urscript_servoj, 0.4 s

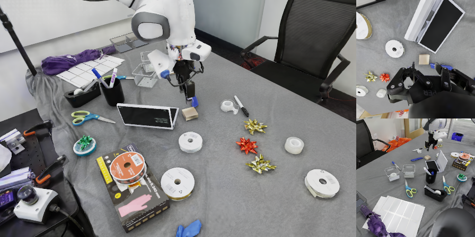R joints -153 -50 130 -97 47 127 -25, 654 -171 112, 3 0 -100, 31 95 1, 69. Camera 270 -721 611, 39 63 -67, 82 -57 -6
servoj([-2.6724, -0.8751, 2.2715, -1.6931, 0.8216, 2.2101, -0.4321])
rq_move(56)

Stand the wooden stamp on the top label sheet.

servoj([-2.7209, -1.0470, 2.2687, -1.5275, 0.9041, 2.1450, -0.5131])
rq_move(57)
